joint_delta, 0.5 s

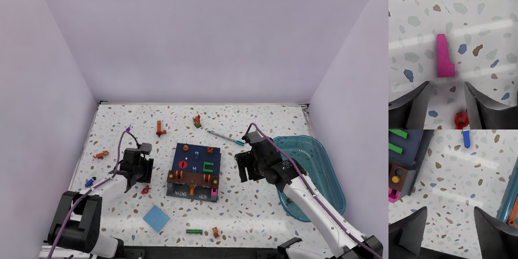R joints 25 72 64 -47 5 7, 278 -181 181, 55 17 -82, 30 -95 0, 65. L joints -10 88 39 -4 0 1, 330 245 27, 58 -11 -80, -18 -98 1, 49. Camera -94 14 996, 56 1 -83, 1 -100 -1

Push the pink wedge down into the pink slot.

R500500500501500500499 L503543513551506499501
